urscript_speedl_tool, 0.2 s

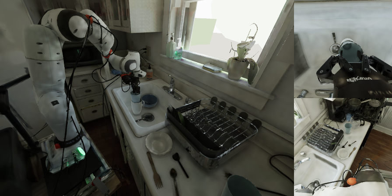R -100 523 873, -1 100 -1, -45 0 89, 56. Camera 553, 0 54 84, 100 0 0

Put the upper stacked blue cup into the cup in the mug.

speedl(in_tool([-0.001, 0.002, 0.099, 0.00, 0.00, 0.00]), a=5)
rq_move(1)
